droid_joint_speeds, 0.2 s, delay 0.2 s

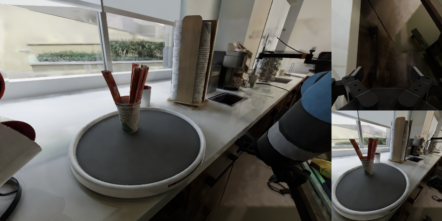R joints -167 -95 142 -135 -119 129, 313 89 24, 8 -47 -88, -89 36 -27, 85. Camera 427 456 309, 40 -82 -41, -89 -45 4

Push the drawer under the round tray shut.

done
